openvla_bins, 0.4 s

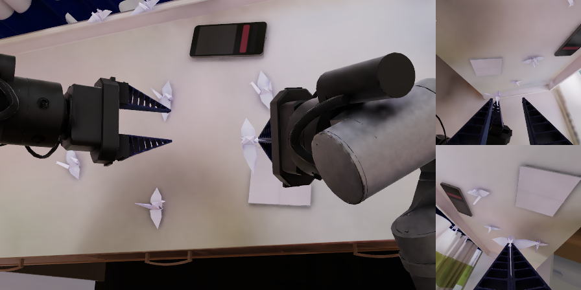R 68 -8 645, -22 -2 98, 5 100 3, 4. L -82 -29 675, 83 8 55, -5 -97 22, 47. Camera 726, -31 -33 -89

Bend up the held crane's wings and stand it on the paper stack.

77 111 135 134 100 138 3 128 128 128 128 128 128 112
